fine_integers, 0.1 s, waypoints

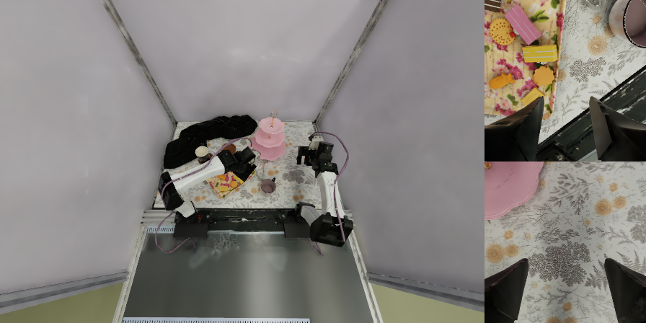R 289 -343 195, 77 0 -64, 1 -100 1, 83. L 190 12 189, 31 -31 -90, -68 -73 1, 49. Camera -168 3 961, 49 2 -87, 0 -100 -2
28905,-34256,19457,28445,136,13294,8344,18991,1192,18879,27008,-10610,6089,4891

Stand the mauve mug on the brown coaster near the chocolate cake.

28694,-34172,19144,28500,63,13067,8354,19328,-4016,16925,28544,-7168,7326,5076
